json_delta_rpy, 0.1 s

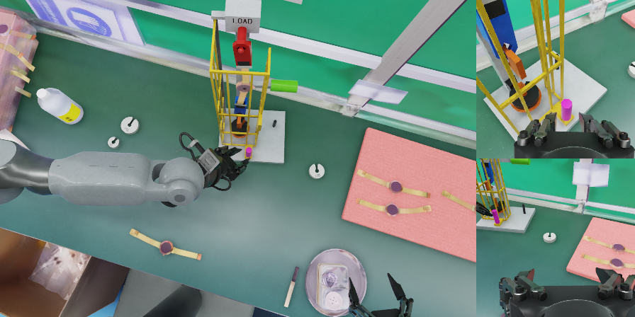R 298 -450 186, 76 30 -57, 38 -93 1, 89. L 522 -86 82, 55 -34 -76, -53 -85 0, 35. Camera 295 -137 997, 23 7 -97, 28 -96 0

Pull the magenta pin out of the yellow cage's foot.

{"left": {"position": {"x": 4.3, "y": -2.0, "z": -3.9}, "rotation": {"roll": 0.1, "pitch": -0.2, "yaw": -0.1}, "grip": 0.38}}
